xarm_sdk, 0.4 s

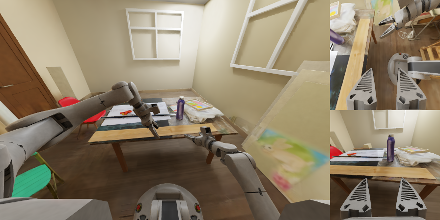R 445 -192 168, 85 22 -48, 23 -97 -4, 119. L 375 81 256, 7 -40 -91, -99 -14 -2, 89. Base. Head 0 30. Camera -116 26 725, 86 0 -51, 1 -100 0
right.set_servo_cartesian([445.4, -191.6, 168.4, -175.6, -61.2, 9.5])
right.set_gripper_position(840)
left.set_servo_cartesian([374.8, 81.1, 256.1, -178.9, -23.8, -82.7])
left.set_gripper_position(633)
base.move(0.0, 0.0, 0.0)
head.move(0.0, 30.1)

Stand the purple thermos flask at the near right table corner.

right.set_servo_cartesian([385.8, -172.9, 222.0, -175.6, -68.5, 18.8])
right.set_gripper_position(839)
left.set_servo_cartesian([327.9, 24.7, 318.6, -179.6, -16.9, -94.2])
left.set_gripper_position(640)
